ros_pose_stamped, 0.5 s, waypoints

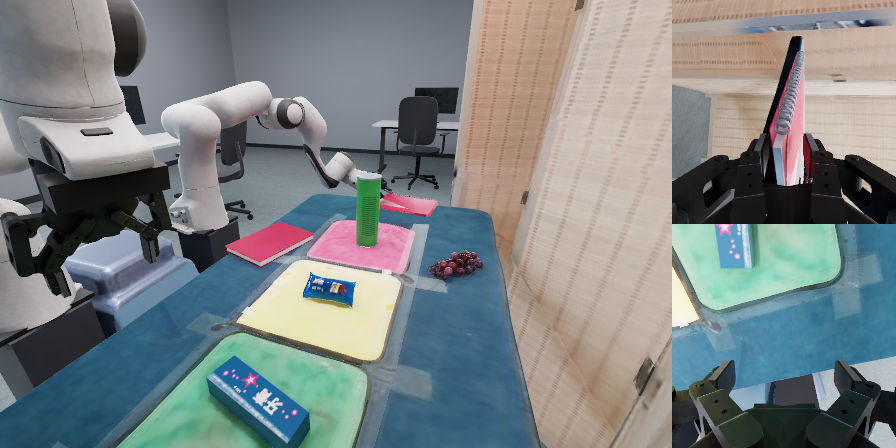R 409 -299 224, -20 5 -98, -24 -97 0, 85. L 511 781 10, 88 -44 -17, 15 -8 99, 31. Camera 786 -492 425, -35 85 -40, 93 38 0
right_pose: {position: {x: 0.4092, y: -0.2987, z: 0.2237}, orientation: {x: -0.987, y: 0.121, z: 0.104, w: 0.012}}
right_gripper: {position: 0.0847}
left_pose: {position: {x: 0.5112, y: 0.7813, z: 0.0097}, orientation: {x: 0.649, y: 0.403, z: 0.342, w: 0.548}}
left_gripper: {position: 0.0307}

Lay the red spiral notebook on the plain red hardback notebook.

right_pose: {position: {x: 0.4086, y: -0.2989, z: 0.2243}, orientation: {x: -0.987, y: 0.124, z: 0.104, w: 0.010}}
left_pose: {position: {x: 0.5130, y: 0.7810, z: 0.0243}, orientation: {x: 0.648, y: 0.404, z: 0.340, w: 0.548}}
left_gripper: {position: 0.0000}
